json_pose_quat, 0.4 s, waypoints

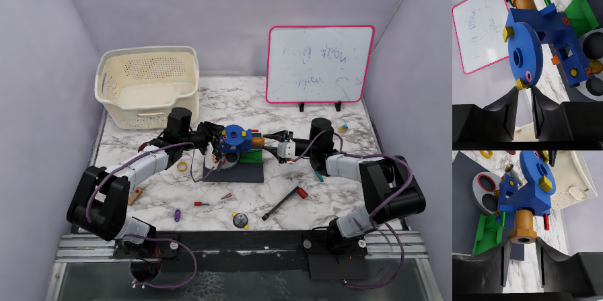R 319 -94 133, 22 96 -19, 69 -1 72, 36. L 343 60 168, 32 -85 -42, -36 30 -88, 20. Camera -168 55 940, 49 -1 -87, -1 -100 1
{"right": {"position": [0.319, -0.094, 0.133], "rotation": [0.164, -0.361, -0.683, -0.614], "gripper": 0.036}, "left": {"position": [0.343, 0.060, 0.168], "rotation": [0.034, -0.247, 0.804, -0.539], "gripper": 0.020}}

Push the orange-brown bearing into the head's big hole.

{"right": {"gripper": 0.000}, "left": {"position": [0.340, 0.084, 0.178], "rotation": [0.058, -0.255, 0.798, -0.543], "gripper": 0.019}}
